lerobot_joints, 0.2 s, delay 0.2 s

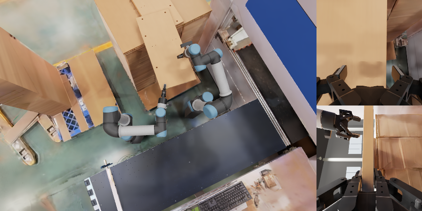R joints -241 -97 94 2 11 -89, -202 50 504, -84 55 0, 0 0 -100, 18. L joints -238 -110 80 -80 -93 7, -370 308 560, -34 3 -94, 8 100 0, 85. Camera 196 -194 1941, -18 8 -98, 42 91 0
{"right_j1.pos": -240.6, "right_j2.pos": -96.9, "right_j3.pos": 94.3, "right_j4.pos": 2.0, "right_j5.pos": 10.8, "right_j6.pos": -89.1, "right_grip.pos": 21, "left_j1.pos": -237.9, "left_j2.pos": -109.8, "left_j3.pos": 80.0, "left_j4.pos": -80.2, "left_j5.pos": -92.7, "left_j6.pos": 7.2, "left_grip.pos": 100}

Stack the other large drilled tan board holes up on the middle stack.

{"right_j1.pos": -236.0, "right_j2.pos": -94.3, "right_j3.pos": 91.9, "right_j4.pos": 2.0, "right_j5.pos": 14.9, "right_j6.pos": -89.3, "right_grip.pos": 0, "left_j1.pos": -237.9, "left_j2.pos": -109.8, "left_j3.pos": 80.0, "left_j4.pos": -80.2, "left_j5.pos": -92.7, "left_j6.pos": 7.2, "left_grip.pos": 100}
